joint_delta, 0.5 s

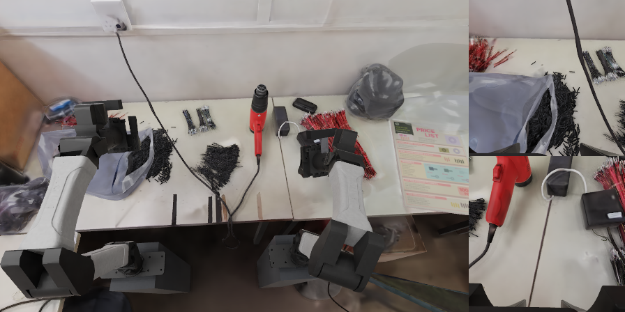R joints -22 69 50 -42 -24 -23, 255 -317 114, 55 21 -80, 17 -97 -14, 43. L joints 0 72 69 -42 0 -1, 331 270 216, 71 0 -70, 1 -100 1, 74. Camera -109 -43 877, 50 -3 -87, -6 -100 1

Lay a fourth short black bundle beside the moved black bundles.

R305610628379397292496
